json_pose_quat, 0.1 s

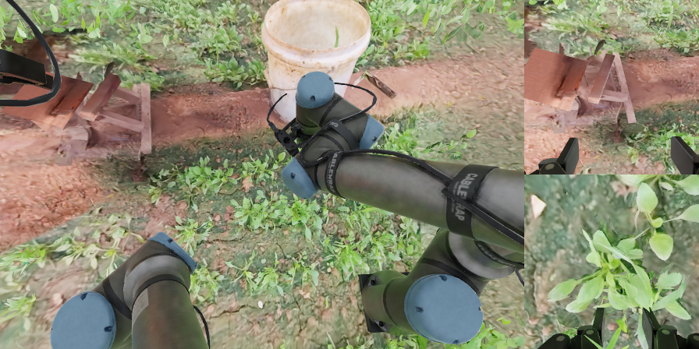R 437 -153 45, 7 -11 -99, 84 55 0, 40. L 372 381 424, 47 -2 -88, -2 -100 1, 88. Camera 63 18 752, 39 -4 -92, -5 -100 2
{"right": {"position": [0.437, -0.153, 0.045], "rotation": [0.060, 0.475, 0.877, -0.033], "gripper": 0.040}, "left": {"position": [0.372, 0.381, 0.424], "rotation": [0.007, 0.971, -0.006, 0.240], "gripper": 0.088}}

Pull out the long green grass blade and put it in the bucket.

{"right": {"position": [0.438, -0.156, 0.028], "rotation": [0.059, 0.475, 0.877, -0.034]}}
